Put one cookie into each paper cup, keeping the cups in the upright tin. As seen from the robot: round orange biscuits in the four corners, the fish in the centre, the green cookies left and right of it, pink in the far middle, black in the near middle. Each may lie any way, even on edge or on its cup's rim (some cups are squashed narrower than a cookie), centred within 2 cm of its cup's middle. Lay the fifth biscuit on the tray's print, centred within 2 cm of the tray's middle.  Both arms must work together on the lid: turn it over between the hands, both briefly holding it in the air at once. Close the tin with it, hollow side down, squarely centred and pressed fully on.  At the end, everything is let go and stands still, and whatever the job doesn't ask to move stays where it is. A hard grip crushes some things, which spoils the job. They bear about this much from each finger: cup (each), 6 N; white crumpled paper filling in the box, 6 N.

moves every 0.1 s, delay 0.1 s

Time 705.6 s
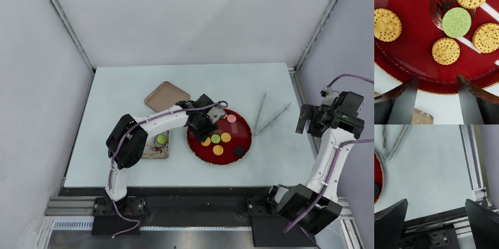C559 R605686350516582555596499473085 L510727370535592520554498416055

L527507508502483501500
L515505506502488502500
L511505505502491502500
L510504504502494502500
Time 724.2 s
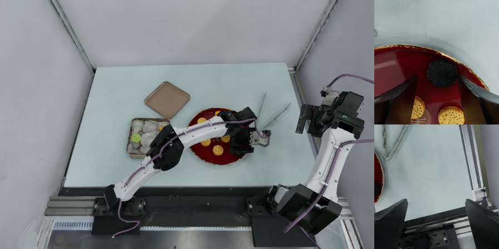C559 R605686350516582555596499473085 L552734356550586489475503403058

L495516495498501503500
L495514495498501503500
L495514494498501503500
L495514494498501503500
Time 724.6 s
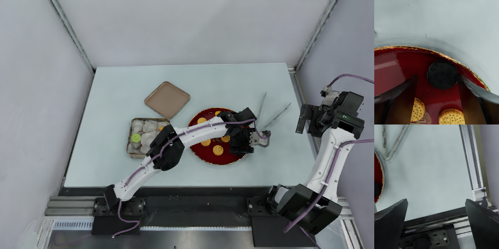C559 R605686350516582555596499473085 L552735356551586490475503403058

L494514494498501503500
L495513494498501503500
L496510495498501502500
L499505497
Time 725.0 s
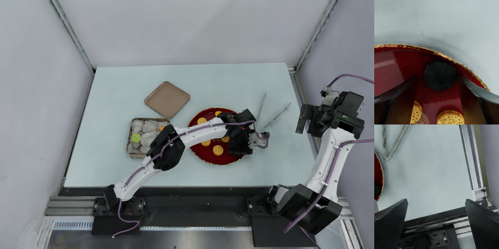C559 R605686350516582555596499473085 L551737355549586489475501403058

L500501498
L500499498
L500499498
L500499498
hold
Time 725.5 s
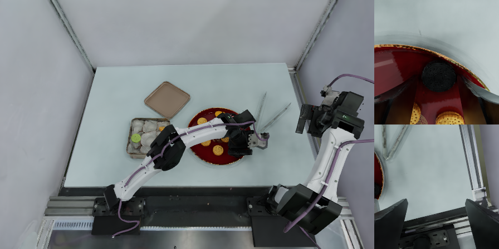C559 R605686350516582555596499473085 L551738355549587488475501403058

L500500499500501500478
L500499499500501500478
L499485500500501501484
L499470500501500501492
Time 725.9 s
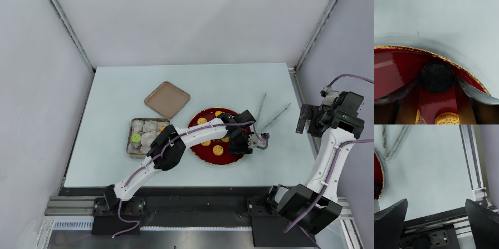C559 R605686350516582555596499473085 L551738354549586487474500403046

L493458501500497501492
L488451502501493500492
L471459502500487501490
L460459505501482500490
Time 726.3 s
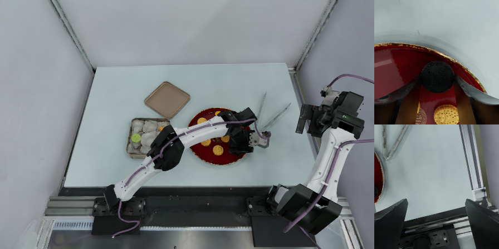C559 R605686350516582555596499473085 L549734353547587486475498403046

L454459510503477498490
L461460519506474494490
L463466525507471494490
L463473526507469494490
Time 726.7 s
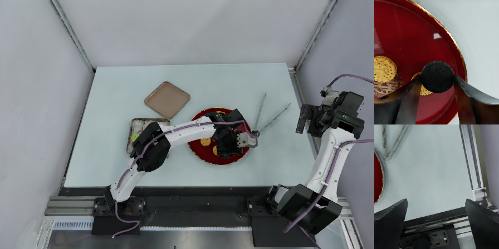C559 R605686350516582555596499473085 L534729349544589490490494401046

L463476525507468495490
L462476523507467495490
L464474523507466495490
L463474523507465495490
